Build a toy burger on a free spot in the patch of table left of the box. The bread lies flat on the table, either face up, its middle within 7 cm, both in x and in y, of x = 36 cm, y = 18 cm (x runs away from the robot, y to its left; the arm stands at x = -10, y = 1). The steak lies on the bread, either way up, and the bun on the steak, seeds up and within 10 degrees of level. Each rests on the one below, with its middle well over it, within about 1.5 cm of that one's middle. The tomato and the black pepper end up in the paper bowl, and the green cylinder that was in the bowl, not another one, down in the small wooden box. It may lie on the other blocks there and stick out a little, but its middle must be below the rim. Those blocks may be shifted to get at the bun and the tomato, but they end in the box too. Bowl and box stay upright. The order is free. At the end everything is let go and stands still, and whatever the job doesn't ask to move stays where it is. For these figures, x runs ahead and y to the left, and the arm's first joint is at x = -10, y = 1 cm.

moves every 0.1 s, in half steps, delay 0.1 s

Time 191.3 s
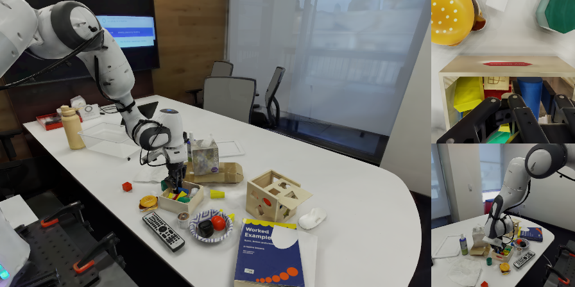C526 R462655459500600500541500591028e409501409

hold
hold
hold
hold
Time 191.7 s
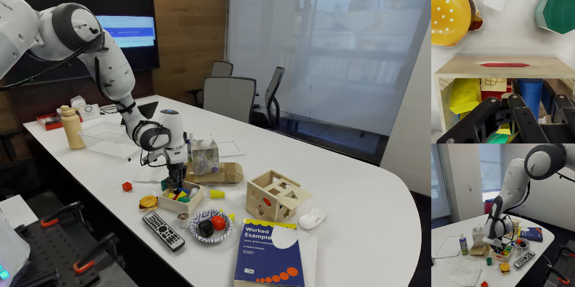C526 R462655460500600500540500591028e409502409

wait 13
R500498498500500500514
R500498498500500500509
R500498498500500500509
R498498500
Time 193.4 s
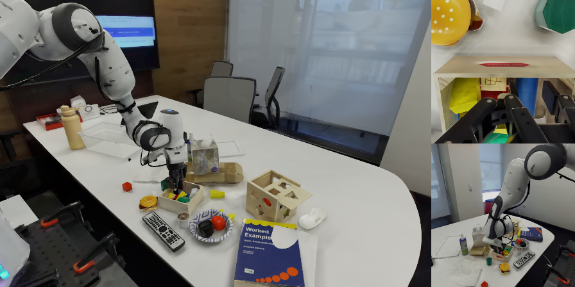C526 R462655460500600500540500591038e409501409

R498498500
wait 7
R496488496
R494478492
R494450490
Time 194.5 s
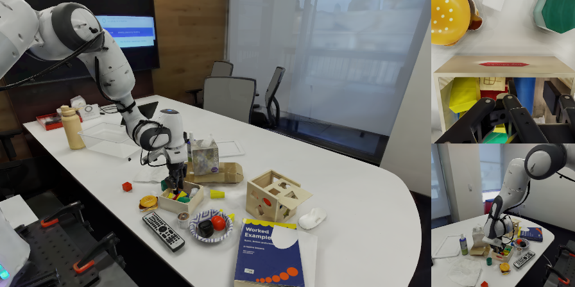C526 R462654460500600500540500591036e408500408

R494424488
R494400488
R492384488
R490376488
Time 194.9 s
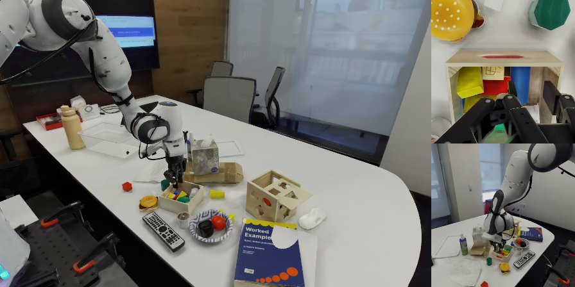C526 R462643460501600501541498591036e406492406

R490374486
R492376484
R494378482
R492384476
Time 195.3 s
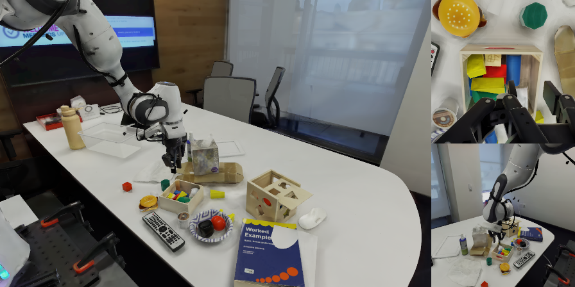C526 R462627461500600502539498592036e402482400

R488388470494504500500
R472418442494506500500
R456446416496506500500
R438476384496504498540
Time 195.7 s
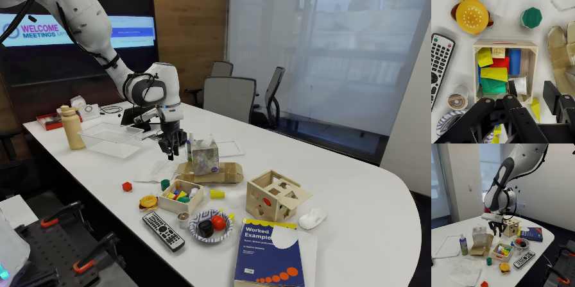C526 R459612456498600502539499592036e397470391

R428492364496504496540
R434498370498504494540
R440496384498504494532
R458492418500504494522
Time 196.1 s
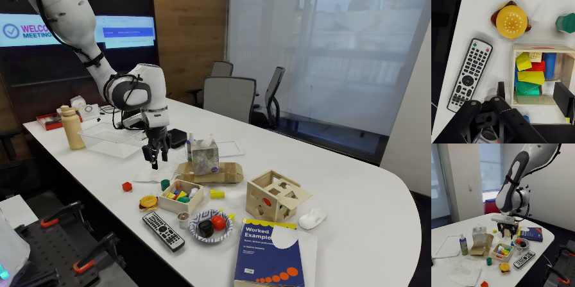C526 R448613437497600499539502592068e395463382

R474488446502504494512
R492486476502502494500
R504488492502502494500
R510488504502502494500
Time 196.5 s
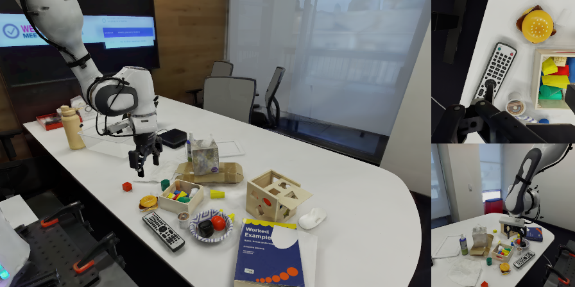C526 R443612429497600499539502592080e394459377

R514490508502504492500
R516492508502504492500
R516494508500504492500
R512494506500502494500
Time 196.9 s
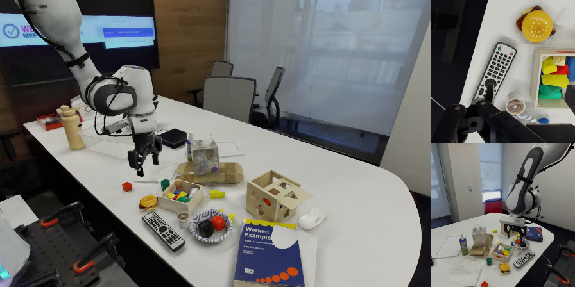C526 R444612430498600500540501592080e393458376

R508496504
R504498504
hold
hold
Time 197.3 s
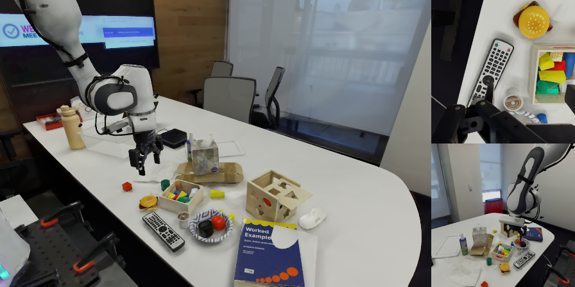C526 R445611430500600500540500591080e393458376

hold
hold
hold
hold
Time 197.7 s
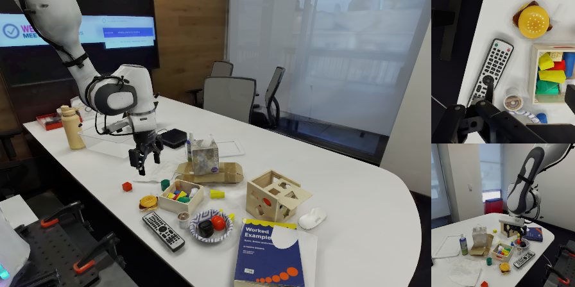C526 R445611430500600500541500591080e393458376

hold
hold
hold
hold
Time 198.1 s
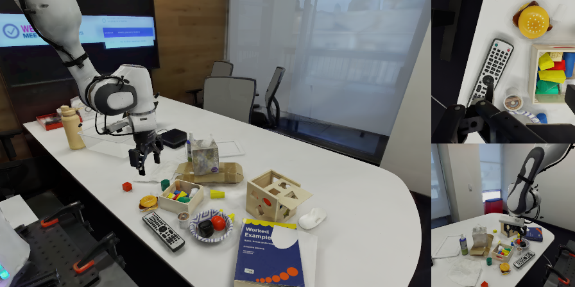C526 R445611430500600500541500591080e393458376

hold
hold
hold
hold
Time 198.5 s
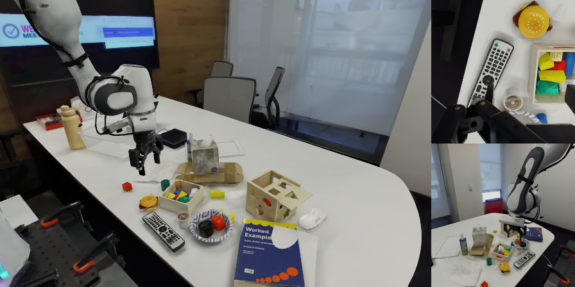C526 R445611430500600500541500591080e393458376

done
